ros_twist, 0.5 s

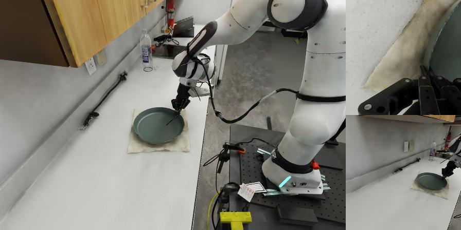R 488 -206 225, 22 33 -92, 52 76 39, 4. Camera 341 520 870, 17 -73 -66, -97 -23 0

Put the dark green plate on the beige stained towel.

twist: {linear: {x: 0.000, y: 0.000, z: 0.001}, angular: {x: 0.00, y: 0.00, z: 0.00}}
gripper: {position: 0.032}
